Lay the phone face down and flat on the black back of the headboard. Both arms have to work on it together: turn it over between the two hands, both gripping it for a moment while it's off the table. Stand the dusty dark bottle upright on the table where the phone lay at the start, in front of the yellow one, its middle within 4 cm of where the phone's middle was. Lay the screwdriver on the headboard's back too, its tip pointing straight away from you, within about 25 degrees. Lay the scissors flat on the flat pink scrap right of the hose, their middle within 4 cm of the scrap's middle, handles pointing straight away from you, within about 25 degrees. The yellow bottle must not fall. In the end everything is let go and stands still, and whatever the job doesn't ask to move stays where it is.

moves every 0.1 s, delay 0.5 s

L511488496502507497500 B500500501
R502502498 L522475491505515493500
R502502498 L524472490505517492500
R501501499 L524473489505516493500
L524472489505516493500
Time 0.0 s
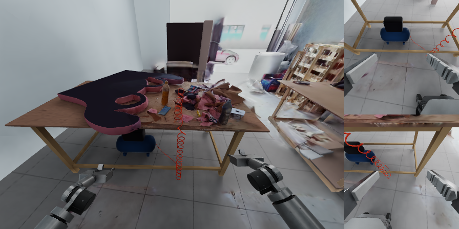C535 R600670368499565576600499502078e609639250 L387692357499567574600501500078e382641237 E500536

L524472489505517493500
L524473489505517493500
L525473488505517493500
L525472488505517493500
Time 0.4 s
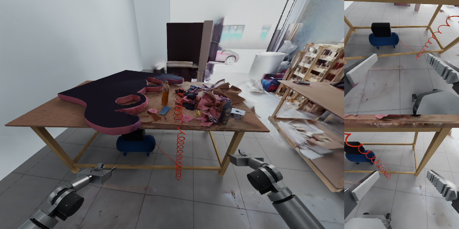C535 R600670369499565576600499502078e609639250 L396682354520561576598492481078e368638234 E500536

L524472489505517492500
L524472489505516492500
L524471489505516493500
L523471488505517493500
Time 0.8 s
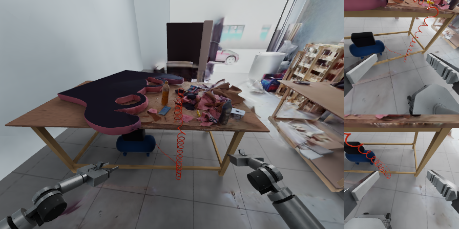C535 R600670369499565576600499502078e609639250 L406670350546552572588485456078e348627236 E500536

L522470490505517493500
L522469491506517493500e499467535
L524469490506517493500e504492517
L525470487507517493500
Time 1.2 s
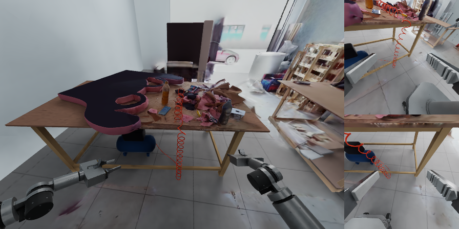C535 R600670369499565576600499502078e609639250 L418657345568539562572480433077e332610248 E500536

L525472486507518493500
L525472487506518493500
L525471487506517493500
L525471487505517492500
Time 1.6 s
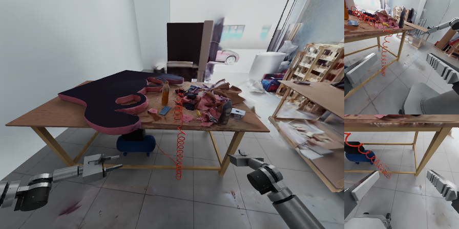C535 R600670368499565576600499502078e609639250 L427644341585527545551478417077e327591267 E500536

L525472486505517492500
L525471486505517493500
L525471487505517493500
L514484492504510496500e517511511
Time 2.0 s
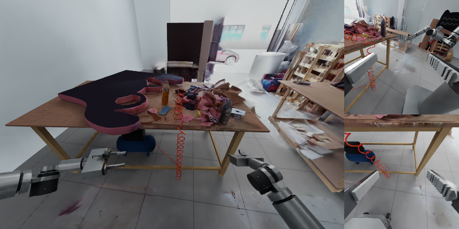C535 R600670368499565576600499502078e609639250 L438632336596514523525482405077e331592274 E500536

L504497496501503499500e505509500
L501502497
L501501497
L500501497
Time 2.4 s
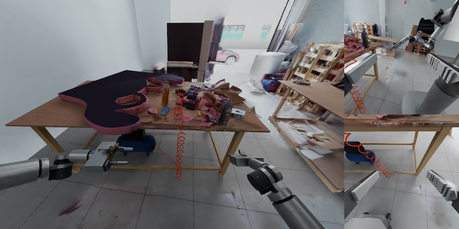C535 R600670368499565576600499502078e609639250 L448619332600502499499488401077e339595282 E500536

L500501498
hold
hold
hold
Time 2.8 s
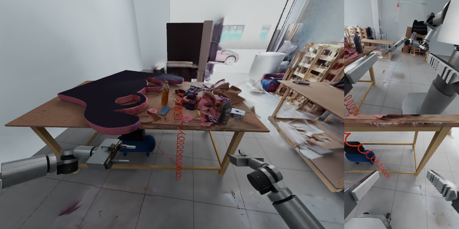C535 R600670368499565576600499502078e609638252 L451617331600500493493491401077e342597285 E500536

R488485493493502498500
R476471485486504497500
R471465484484504497500e490485547
R472465484484504497500e492478553
R473464485484503495500
R472464484484503496500
R472464484484504497500
R471463484484504497500e476459545
R484478491495523506500e486476523
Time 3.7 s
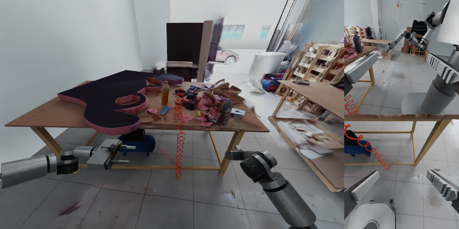C535 R591659362507579561600495496078e603634265 L451617330600500493493490401077e342597284 E500536

R497494499506541514500
R500500500508545516500
R499500500508546517500
R499500500508546517500e491501497
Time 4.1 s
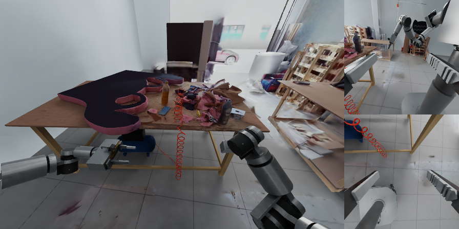C535 R579644354514591538599488492078e591622284 L451617330600500493493490401077e342597284 E500536

R500500500508545516500e495501498
R501500500508545516500
R499500500508545517500
R499500500508546517500
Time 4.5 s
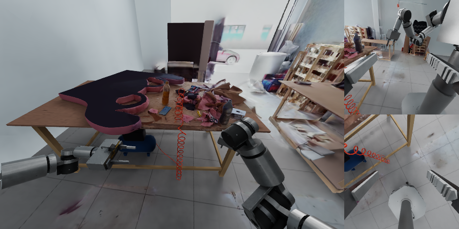C535 R577640353516592534577510437078e584617288 L451617330600500493493490401077e342597284 E500536

R500500500508546516500e500500500
R500500500508545516500
R500500499508544516500
R500500499508545517500
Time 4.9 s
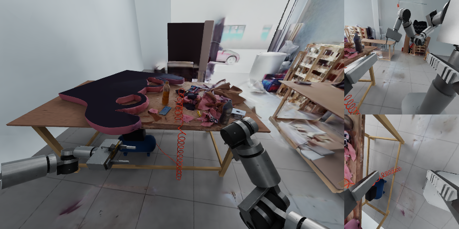C535 R577640353516592535512533406078e579617286 L451617330600500493493490401077e342597284 E500536

R500500500508545517500
R500500500508545517500
R500500500508545516500
R500500500507546516500
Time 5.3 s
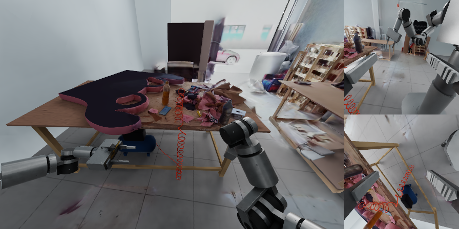C535 R577640353517592535439537430078e577617285 L451617330600500493493490401077e342597284 E500536

R500500500508545517500
R500500500505524509500
R500500500500503501500
hold
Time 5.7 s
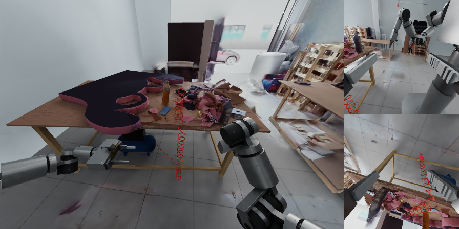C535 R577640353516592535402519495078e577618285 L451617330600500493493490401077e342597284 E500536

hold
hold
hold
B504502500
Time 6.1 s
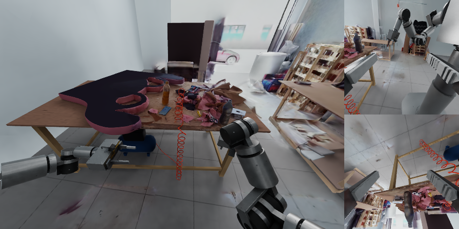C535 R577640353516592535410499543078e577618285 L451617330600500493493490401077e342597284 E500536

B509505500
B513507500
B517508500
B518509500
B519509500
B519509501
B519509500
